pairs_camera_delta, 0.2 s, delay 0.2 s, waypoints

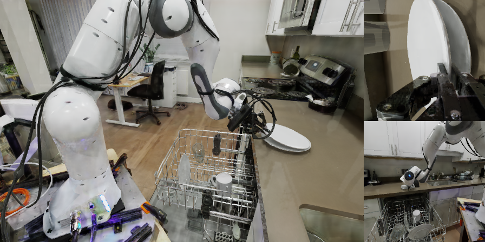R 392 48 819, 83 56 2, -50 72 48, 7. Camera 451, 0 -90 -44

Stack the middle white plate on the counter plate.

position x=+7 y=+4 z=+5 rotation rx=+0.6 ry=+1.7 rz=-1.1 grip=+9
